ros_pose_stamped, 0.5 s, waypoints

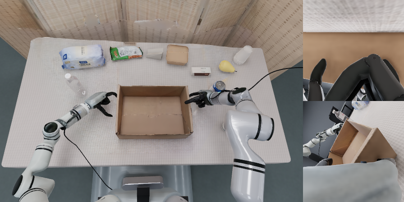R 464 -212 102, -5 96 -28, 52 -21 -82, 95, tips -4 80 137, -10 161 141, -18 80 87, -32 84 75, -49 86 65. L 433 163 61, -25 -91 -34, 97 -24 -6, 95, tips 25 72 138, 39 154 144, 31 82 79, 47 86 69, 60 82 57. Camera 148 4 969, 33 -4 -94, 2 -100 4
right_pose: {position: {x: 0.4641, y: -0.2125, z: 0.1019}, orientation: {x: -0.766, y: -0.233, z: -0.144, w: 0.582}}
right_gripper: {position: 0.0950}
right_thumb: {thumb_x: -0.0037, thumb_y: 0.0804, thumb_z: 0.1373}
right_index: {index_x: -0.0096, index_y: 0.1605, index_z: 0.1413}
right_middle: {middle_x: -0.0181, middle_y: 0.0801, middle_z: 0.0871}
right_ring: {ring_x: -0.0324, ring_y: 0.0840, ring_z: 0.0753}
right_little: {little_x: -0.0491, little_y: 0.0861, little_z: 0.0649}
left_pose: {position: {x: 0.4334, y: 0.1633, z: 0.0610}, orientation: {x: 0.636, y: 0.517, z: -0.466, w: 0.333}}
left_gripper: {position: 0.0951}
left_thumb: {thumb_x: 0.0251, thumb_y: 0.0721, thumb_z: 0.1379}
left_index: {index_x: 0.0395, index_y: 0.1544, index_z: 0.1438}
left_middle: {middle_x: 0.0311, middle_y: 0.0821, middle_z: 0.0789}
left_ring: {ring_x: 0.0472, ring_y: 0.0859, ring_z: 0.0689}
left_little: {little_x: 0.0598, little_y: 0.0817, little_z: 0.0575}

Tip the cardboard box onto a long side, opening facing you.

right_pose: {position: {x: 0.4770, y: -0.2055, z: 0.1162}, orientation: {x: -0.762, y: -0.234, z: -0.145, w: 0.586}}
right_gripper: {position: 0.1010}
right_thumb: {thumb_x: -0.0036, thumb_y: 0.0810, thumb_z: 0.1369}
right_index: {index_x: -0.0098, index_y: 0.1596, index_z: 0.1415}
left_pose: {position: {x: 0.4434, y: 0.1603, z: 0.0734}, orientation: {x: 0.638, y: 0.512, z: -0.470, w: 0.331}}
left_gripper: {position: 0.1007}
left_thumb: {thumb_x: 0.0249, thumb_y: 0.0731, thumb_z: 0.1374}
left_index: {index_x: 0.0395, index_y: 0.1541, index_z: 0.1438}
